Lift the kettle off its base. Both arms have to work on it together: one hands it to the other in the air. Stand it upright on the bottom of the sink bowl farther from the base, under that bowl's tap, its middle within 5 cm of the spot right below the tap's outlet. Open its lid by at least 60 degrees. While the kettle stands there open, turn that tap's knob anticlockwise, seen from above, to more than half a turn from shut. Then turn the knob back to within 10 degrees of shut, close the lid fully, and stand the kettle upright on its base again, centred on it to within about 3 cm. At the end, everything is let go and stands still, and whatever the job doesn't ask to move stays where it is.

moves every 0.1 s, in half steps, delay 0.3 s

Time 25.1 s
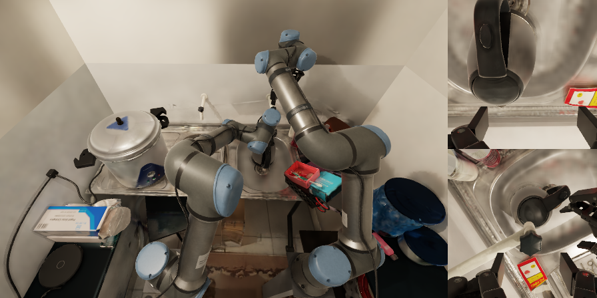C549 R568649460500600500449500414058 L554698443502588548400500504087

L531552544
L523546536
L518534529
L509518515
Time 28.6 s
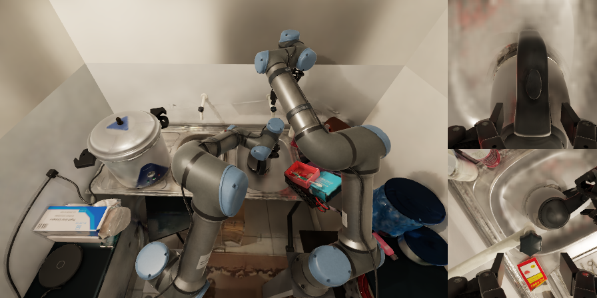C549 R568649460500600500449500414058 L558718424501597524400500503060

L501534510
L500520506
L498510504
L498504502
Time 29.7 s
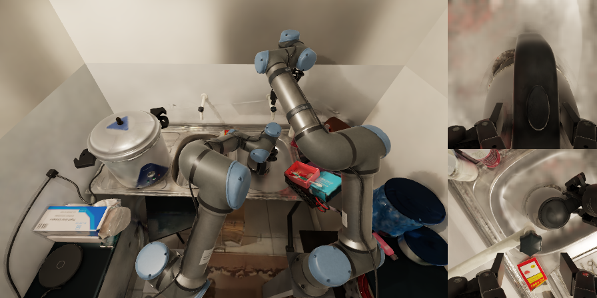C549 R568649460500600500449500414058 L558728426500598521400500503060

L500500500500500500460
L500500500500500500462
L500500500500500500462
L500500500500500500462
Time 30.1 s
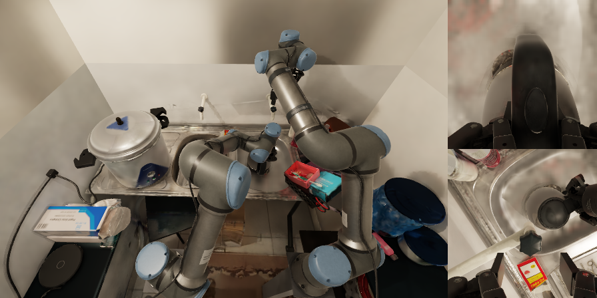C549 R568649460500600500449500414058 L558729426500598521400500503038

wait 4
L500484500502500500490
L500468498504500500490
L511462511506500500490
L522462526506500500490
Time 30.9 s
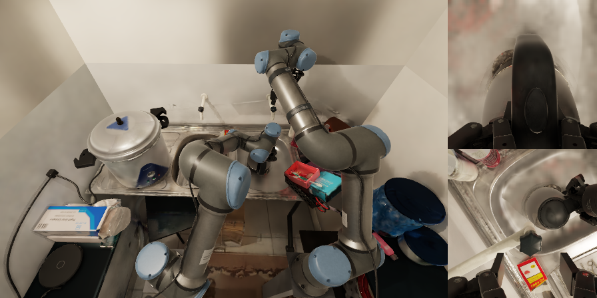C549 R568649460500600500449500414058 L558729426500598521400500503038

L533476546
L536488549
L538498551
L538500549
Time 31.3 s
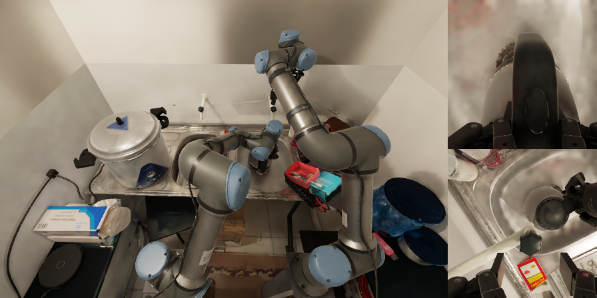C549 R568649460500600500449500414058 L560724429500597523400499503038

L524510532
L515516519
L502516504
L504508504
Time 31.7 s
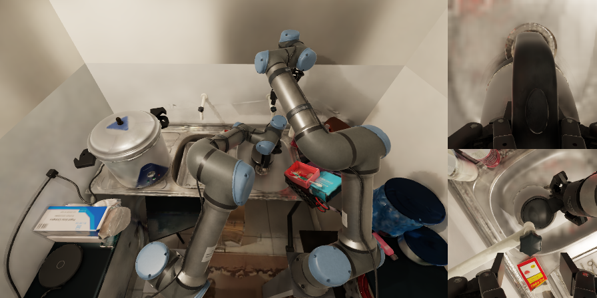C549 R568649460500600500449500414058 L566724437500597523400499503038

L502502502
L502504502
L502504502
L502504504
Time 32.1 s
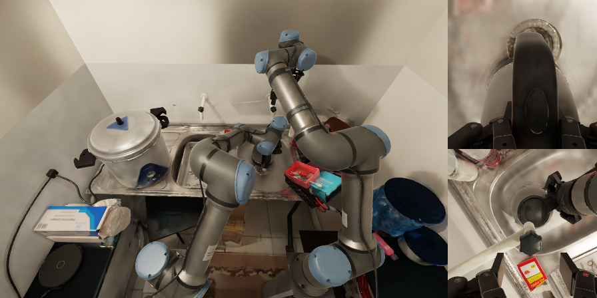C549 R568649460500600500449500414058 L566728438500597523400499503038

hold
hold
hold
hold
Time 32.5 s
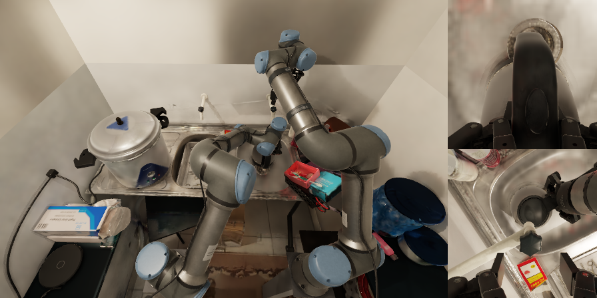C549 R568649460500600500449500414058 L567729438500597524400499503038

L502500500502500500524
L502500500500500500524
L500500500500500500524
L500500498500500500518
L498500498500500500505
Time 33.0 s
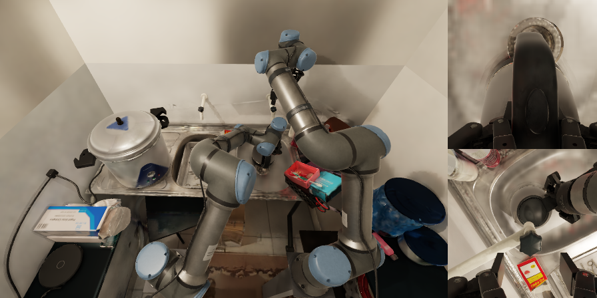C549 R568649460500600500449500414058 L567729439500597524400500503041

L500500500
hold
L502496502
hold
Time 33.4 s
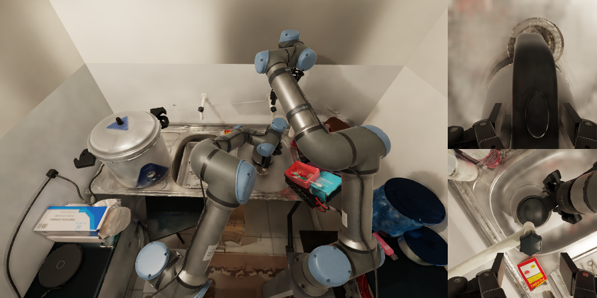C549 R568649460500600500449500414058 L567729438500597524400499503062

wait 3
L500474496502500500500
L499450492
L499428490506500500500
L499428490
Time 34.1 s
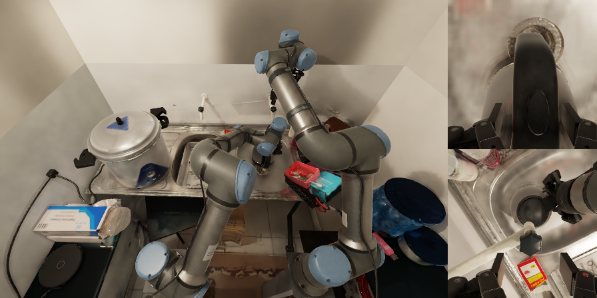C549 R568649460500600500449500414058 L567728439500597524400500503062

L501434512514500499510
L500442530518500499510
L502458558526500498523
L501472568528500500513
